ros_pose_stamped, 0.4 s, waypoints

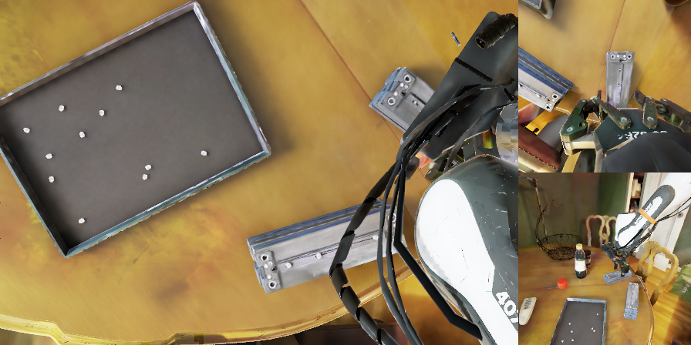R 574 -95 45, 0 0 -100, 82 -57 0, 76. Camera 583 223 681, -9 -15 -98, 2 -99 15
pose: {position: {x: 0.5738, y: -0.0950, z: 0.0452}, orientation: {x: -0.885, y: -0.466, z: 0.000, w: 0.001}}
gripper: {position: 0.0762}

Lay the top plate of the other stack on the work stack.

pose: {position: {x: 0.5768, y: -0.0929, z: 0.0393}, orientation: {x: -0.883, y: -0.470, z: 0.000, w: 0.001}}
gripper: {position: 0.0658}
